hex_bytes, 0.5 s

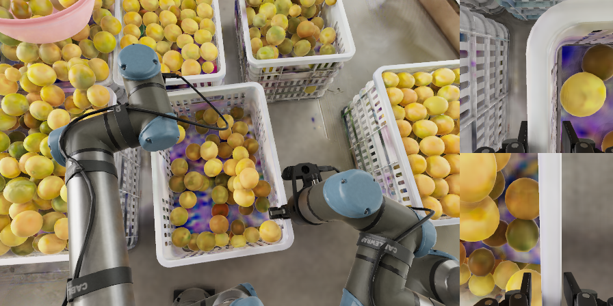R 149 702 45, -17 99 -3, 98 17 13, 34. L -217 706 288, -15 99 -2, 98 15 14, 35. Camera 958, 1 96 29, 100 -1 0

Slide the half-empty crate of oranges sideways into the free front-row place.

80175C79B80F80B8009B88197567A980F80C7FF9B6
